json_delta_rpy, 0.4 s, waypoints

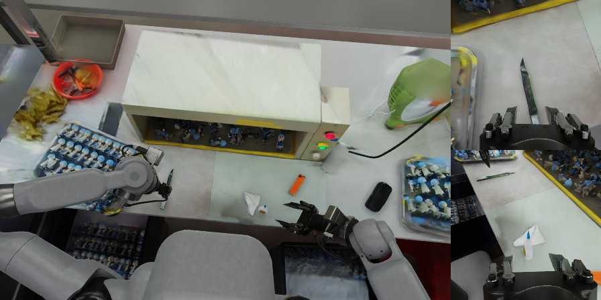R 286 -217 92, 30 64 -70, 90 -43 0, 55. L 337 176 64, 17 -6 -98, -31 -95 0, 44. Camera 51 -46 1124, 39 2 -92, 9 -100 1

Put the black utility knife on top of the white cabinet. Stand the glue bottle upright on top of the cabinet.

{"right": {"position": {"x": 20.0, "y": 49.8, "z": -61.4}, "rotation": {"roll": -0.5, "pitch": 0.1, "yaw": 0.6}, "grip": 0.62}, "left": {"position": {"x": 13.8, "y": -6.2, "z": -49.6}, "rotation": {"roll": 0.3, "pitch": 1.1, "yaw": 0.8}}}
